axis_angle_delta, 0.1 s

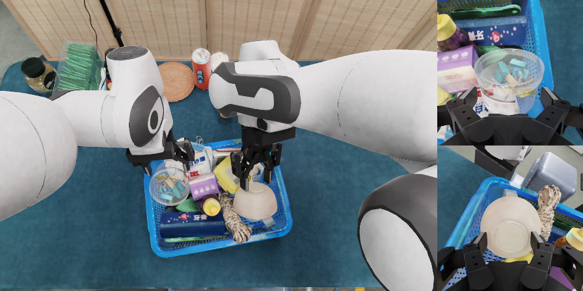R 359 -67 125, -71 -10 -70, -45 83 34, 60. L 365 155 133, -34 -12 -94, -16 99 -7, 85. Camera 148 7 854, 38 3 -92, 9 -100 0

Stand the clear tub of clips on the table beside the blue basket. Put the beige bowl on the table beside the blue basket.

right position: -0.2 0.1 0.0; rotation: 0.77 -0.36 -0.53 0.5; gripper: 5.7
left position: -0.3 -0.1 -0.9; rotation: -0.17 -0.94 0.29 0.2
